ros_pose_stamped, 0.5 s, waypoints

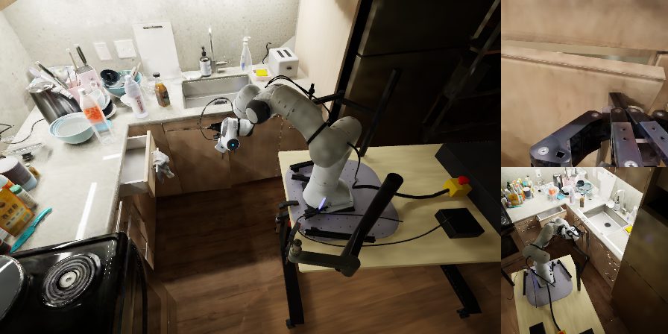R 651 475 -144, 87 25 -42, 28 -96 1, 0. Camera -673 349 881, 70 -4 -72, -5 -100 0
pose: {position: {x: 0.6505, y: 0.4746, z: -0.1443}, orientation: {x: -0.834, y: -0.125, z: -0.532, w: 0.071}}
gripper: {position: 0.0003}

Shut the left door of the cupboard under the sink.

pose: {position: {x: 0.6901, y: 0.4804, z: -0.1553}, orientation: {x: -0.831, y: -0.139, z: -0.531, w: 0.091}}
gripper: {position: 0.0000}
